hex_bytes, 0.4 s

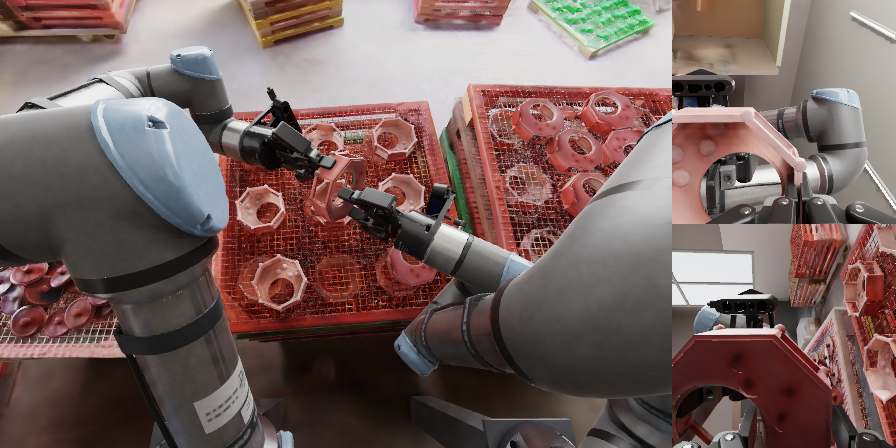R 21 522 269, -85 12 51, 10 99 -6, 55. L -10 439 294, 83 -32 -47, -27 -95 16, 5. Camera 762, 1 92 39, 100 -1 0

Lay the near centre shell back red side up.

7FB7FD7F9800800800F447FF7FC7C8800800800AE1
